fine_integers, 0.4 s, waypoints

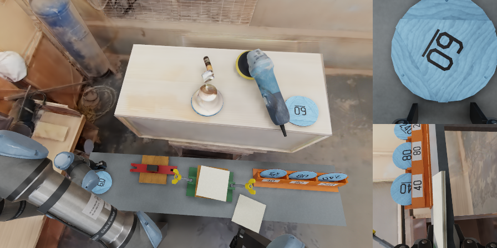R 107 -160 669, 89 -43 -11, -10 5 -99, 28. L 364 624 674, 0 -1 -100, -38 93 -1, 66. Camera 252 84 1770, 35 5 -94, 6 -100 -3
10731,-16039,66904,-10173,16310,-14613,2796,36395,62377,67377,-6026,30819,-102,6564

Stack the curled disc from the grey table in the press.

10724,-16033,66905,-10168,16318,-14620,2800,34682,62127,67074,-6017,30805,-104,6610
